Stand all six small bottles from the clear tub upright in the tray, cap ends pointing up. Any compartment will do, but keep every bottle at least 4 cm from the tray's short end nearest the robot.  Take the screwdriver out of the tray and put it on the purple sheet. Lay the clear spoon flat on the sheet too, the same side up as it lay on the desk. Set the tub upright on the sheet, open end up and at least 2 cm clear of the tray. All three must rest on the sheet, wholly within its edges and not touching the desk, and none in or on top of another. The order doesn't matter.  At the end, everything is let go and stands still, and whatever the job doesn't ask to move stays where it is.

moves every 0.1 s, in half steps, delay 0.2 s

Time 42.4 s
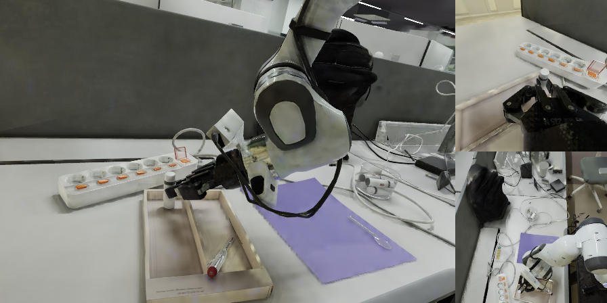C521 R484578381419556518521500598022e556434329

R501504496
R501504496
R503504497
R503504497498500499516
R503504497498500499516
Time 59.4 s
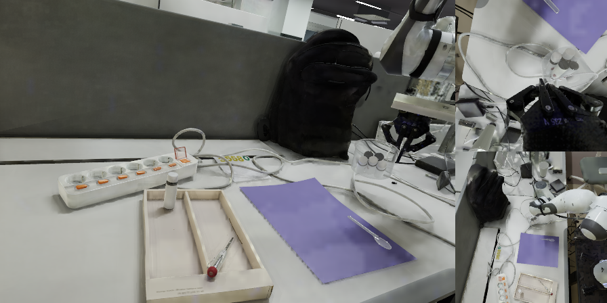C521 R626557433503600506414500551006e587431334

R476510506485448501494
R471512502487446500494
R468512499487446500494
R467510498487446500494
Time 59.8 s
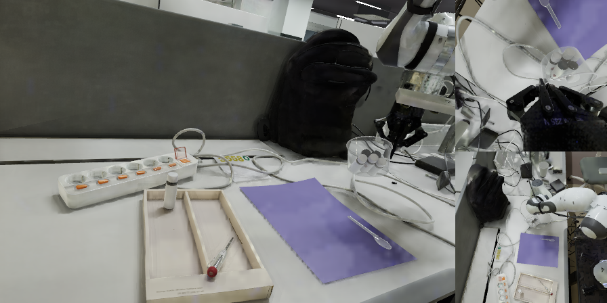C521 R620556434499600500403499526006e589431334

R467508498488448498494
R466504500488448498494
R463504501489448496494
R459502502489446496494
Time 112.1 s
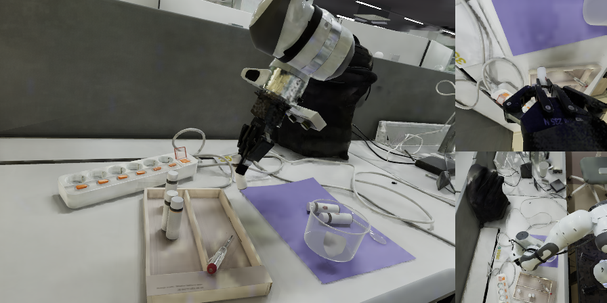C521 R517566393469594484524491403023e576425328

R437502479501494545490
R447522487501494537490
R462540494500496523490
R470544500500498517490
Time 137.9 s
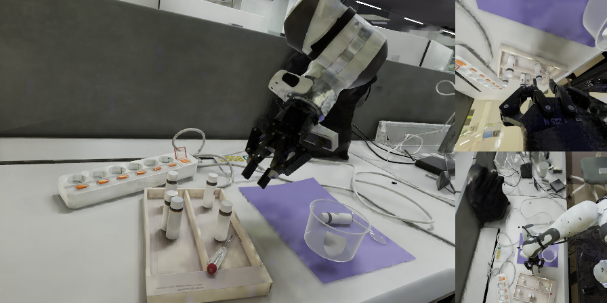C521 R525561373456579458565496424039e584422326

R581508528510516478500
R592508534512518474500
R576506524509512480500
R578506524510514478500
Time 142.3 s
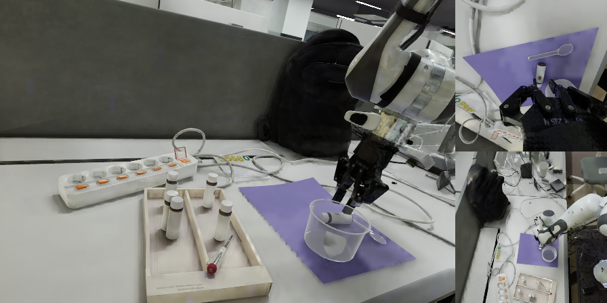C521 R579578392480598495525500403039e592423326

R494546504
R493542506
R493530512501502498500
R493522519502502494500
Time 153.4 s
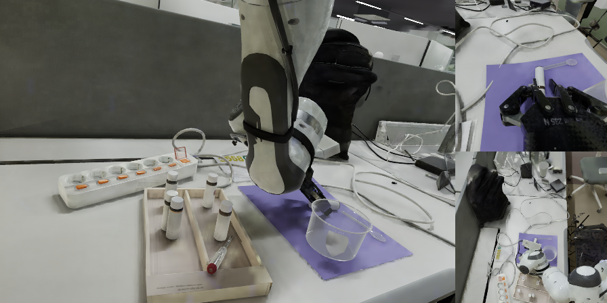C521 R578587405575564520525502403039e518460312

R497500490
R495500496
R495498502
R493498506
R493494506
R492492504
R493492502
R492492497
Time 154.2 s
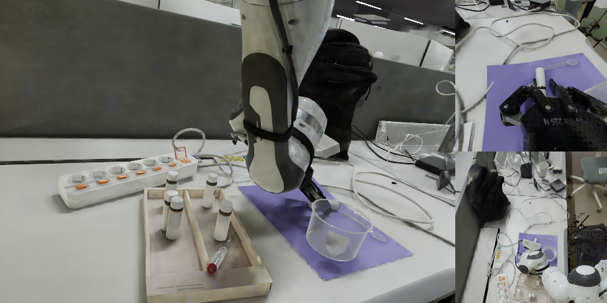C521 R578587406574564520524502403039e518460313

R492492497
R492492497
R492492497
R493492495
R493492495
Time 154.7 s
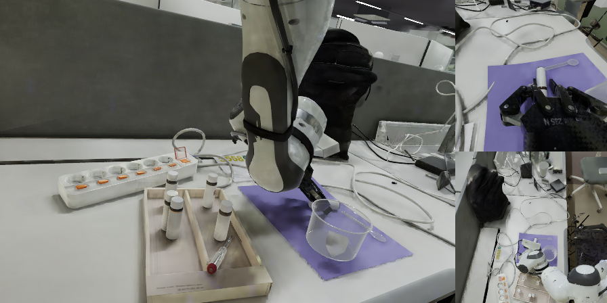C521 R578587406574564520524502403039e519460313

R496492494
R500492494
R504492495
R506494496
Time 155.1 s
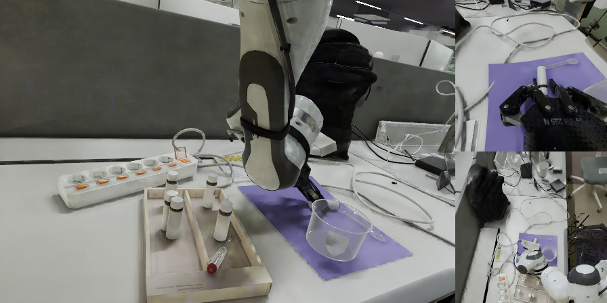C521 R576587406574564519524501403039e519460314

R506496496
R506498496
R503498497
R503498497
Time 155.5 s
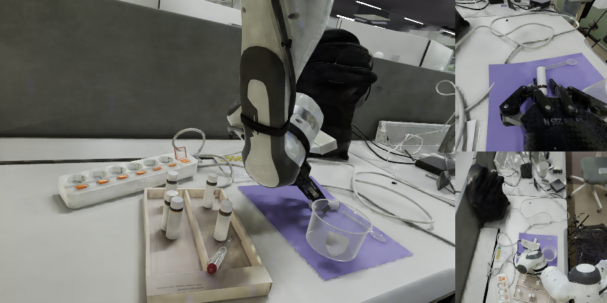C521 R576586406574564518524500403039e519459314

hold
hold
hold
hold
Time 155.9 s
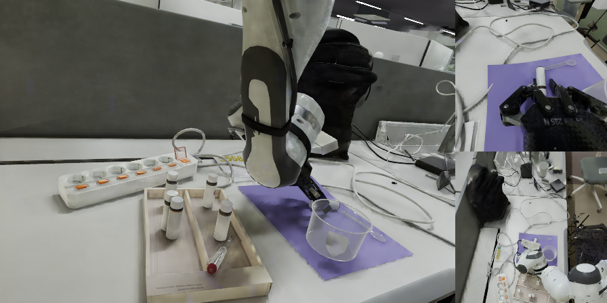C521 R577586406575564518524500403039e519459314

hold
R499500504500498500462
R497500508500498500462
R497500508502500501464
R497500508502500501474
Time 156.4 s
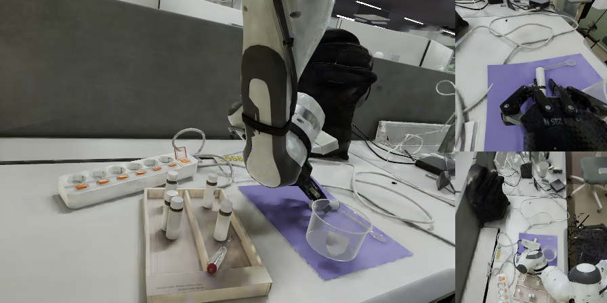C521 R577586406575564518524500403031e519459314

R497500508502500501478
R497500508502500501478
R497500508502500501478
R497500508
R497500508
R500502506
R500502504
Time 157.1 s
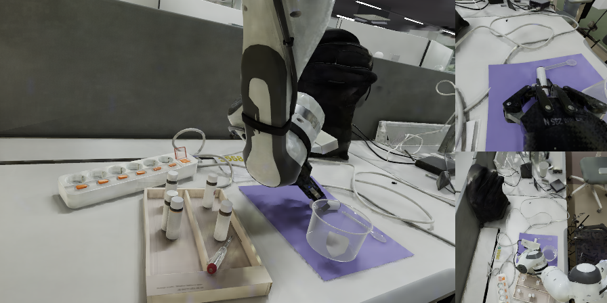C521 R577586406574564518524500403023e519459314

R501502503
R501502503
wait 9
R497474509
R492444516
R482426515498500506490
R469416503492500510490
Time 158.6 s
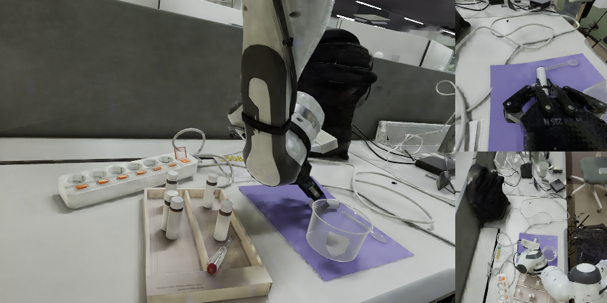C521 R577585408574564519524501403023e520458314

R449430477485498524490
R432446454480498537490
R422460435476498549490
R417472425473498556490
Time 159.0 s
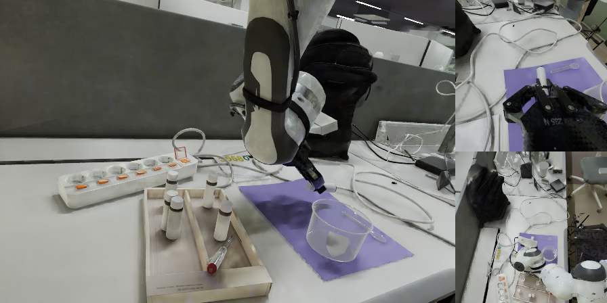C521 R573576412571568520524504403023e522452313

R413476423473498562490
R410476426475496563490
R409472428477494564490
R409470428478494565490
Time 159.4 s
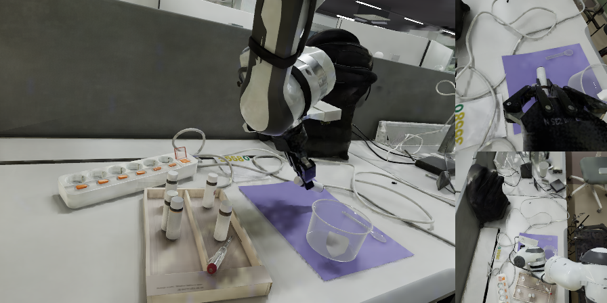C521 R562573406553584513523500403023e532438313

R407470428479492563490
R408468430482492561490
R410468431482490560490
R412466433484490560490
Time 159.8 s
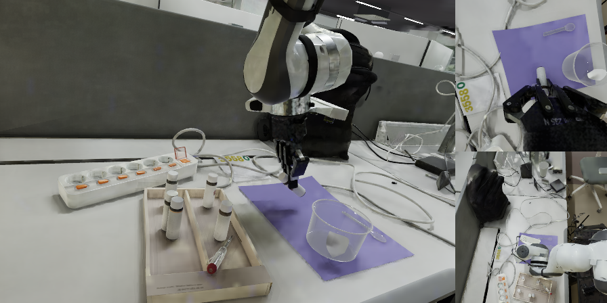C521 R551572400529595505523498403023e544427315

R413466434485490558490
R417466436487490559490
R417466436488490557490
R418468434486490557490
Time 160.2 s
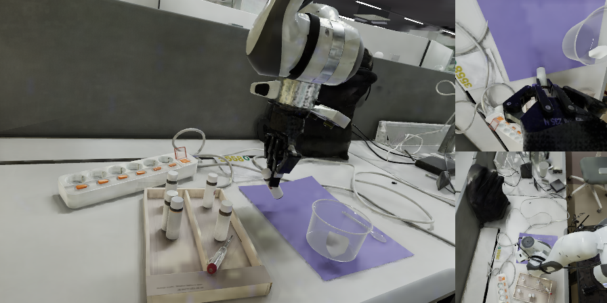C521 R536570392496600496524497403023e557421316

R417466431486488557490
R414464432486488557490
R416464433486488557490
R415464435488488557490e542494507
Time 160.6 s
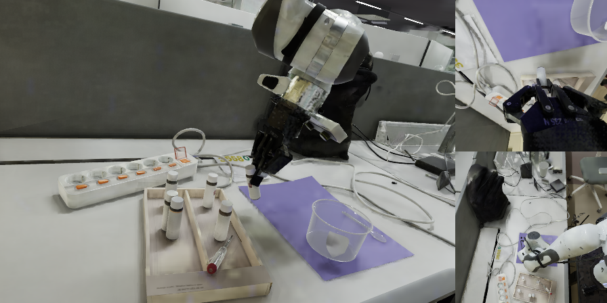C521 R524568385468594490525498403023e563419317

R425480443490490550490e534504517
R437500451493490542490
R456524463494490528490
R469540469496490516490
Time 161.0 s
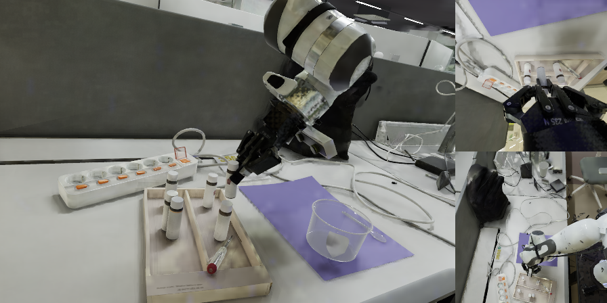C521 R513565379446582484526499404023e568420319

R474540478498492510490
R475528487501492509490
R479522492502494507490
R484518496502494505490
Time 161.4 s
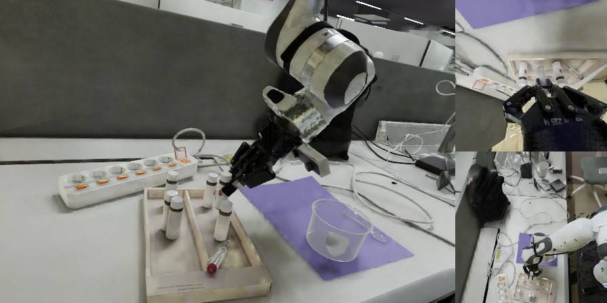C521 R511570375440578481528498404023e568423324

R486512497504494506490
R486512497504494506490
R486514497505494504490
R487510495503494503490
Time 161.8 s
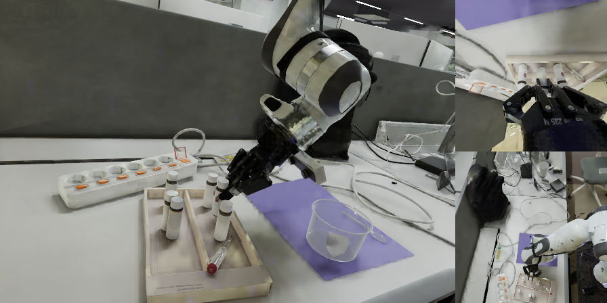C521 R510573375440577481528498404023e568425326

R487512495503494503490
R487514495503494503490
R487510495503494503490e510510514
R487506495503494503490e511508510
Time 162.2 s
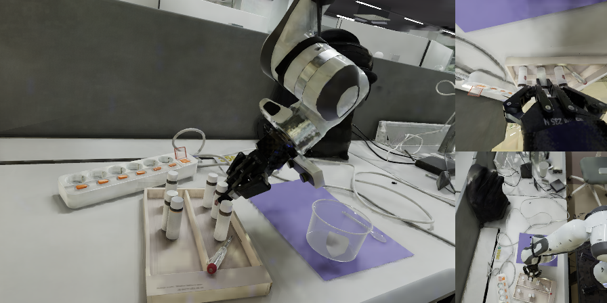C521 R510575375440577481528498404023e568427328

R488502493502494505490
R491500495503492503490
R492498493503492503490
R490498492503492503490
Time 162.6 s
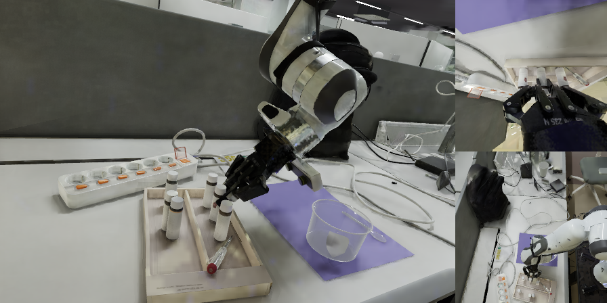C521 R509577375439577481527498404023e569428329

R492498493503492503490
R496498494502494501490
hold
hold
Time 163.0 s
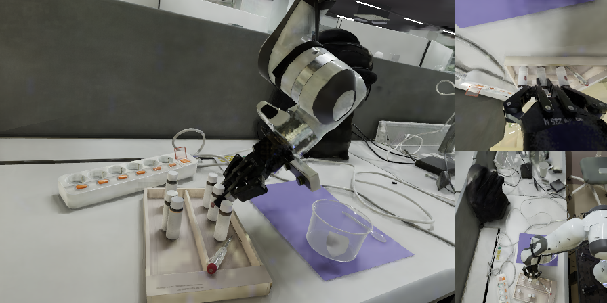C521 R508576375438576481529499404023e569428329

hold
hold
hold
hold
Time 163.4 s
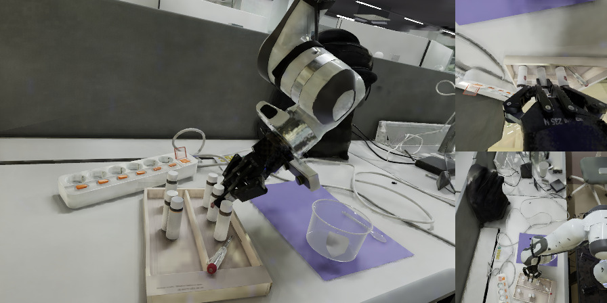C521 R508577375439577480531500405023e569428329

hold
R500500500500502500516
R500500500500502500516
R500500500500502500516
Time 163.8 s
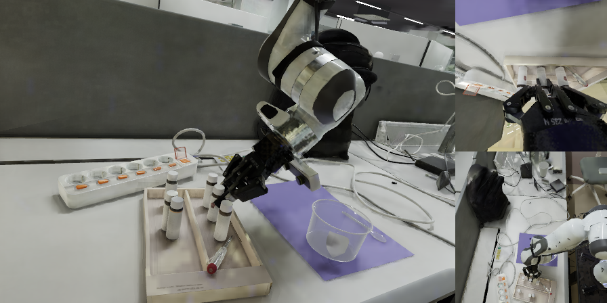C521 R508577375439577480531500405023e569428329

R500500500500502500509
hold
hold
hold
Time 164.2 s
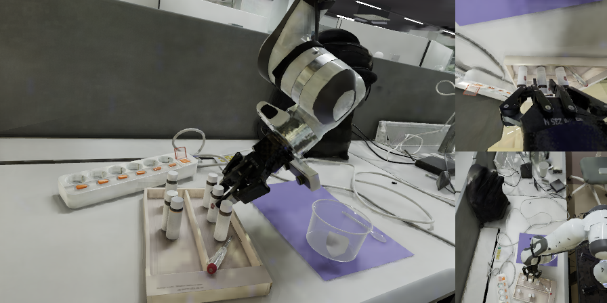C521 R508577375439577480531500405039e569428329

hold
hold
hold
hold
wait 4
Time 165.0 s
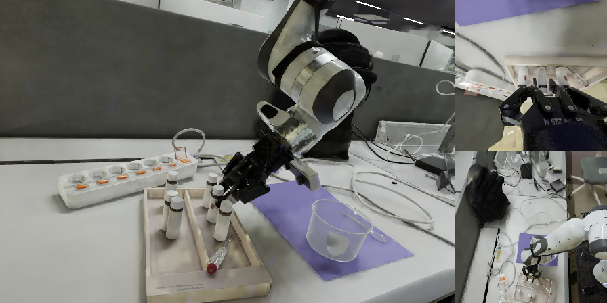C521 R508577375439577481530500405039e569428329

R504462500
R510424502
R515392501
R518370496496500499500
R520392480488508491500
R522422468480518486500
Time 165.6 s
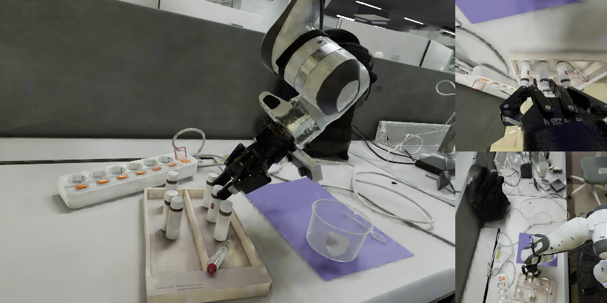C521 R508570377438577483528501404039e570424326

R520456456472526479500
R516480450468530476500
R513490454467534473500
R513494458468536471500
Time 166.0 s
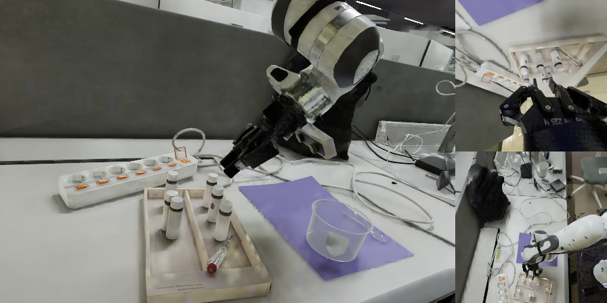C521 R510559375440578483517491402039e571417317

R514494462471538470500
R515492465472538471500
R514492467475540470500
R514490467475540470500
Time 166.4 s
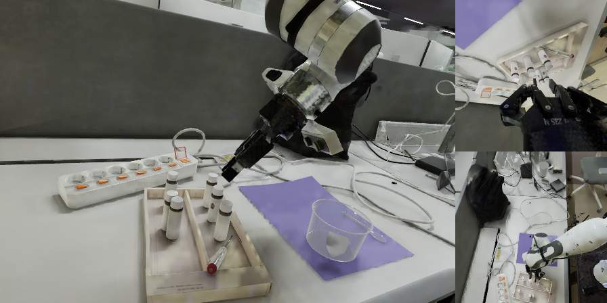C521 R510559370446582480496474403038e570415313

R514490467475542470500
R514490467477542470500
R516490468477542470500
R516492468479542469500
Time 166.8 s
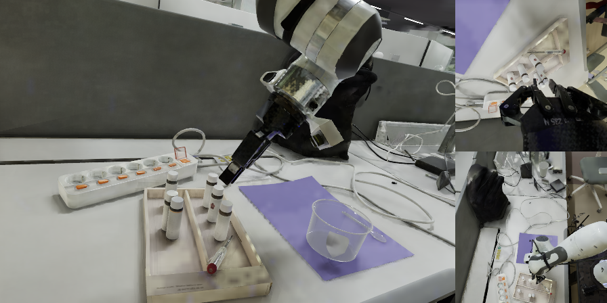C521 R511560365453586480471463411038e568413309

R516490468479544469500
R514490469481544470500
R514490469481544470500
R514490469483546470500
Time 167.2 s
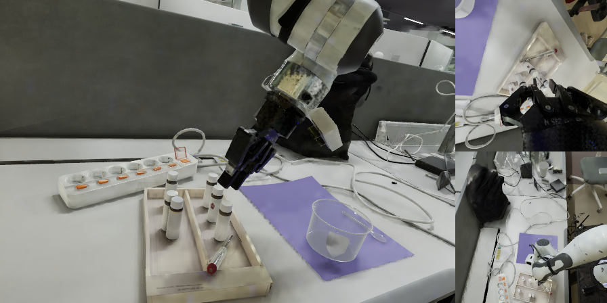C521 R511560361460589479447459425038e567412306

R515492469483546470500
R515492469485546471500
R515492469485546471500
R514490469488546470500
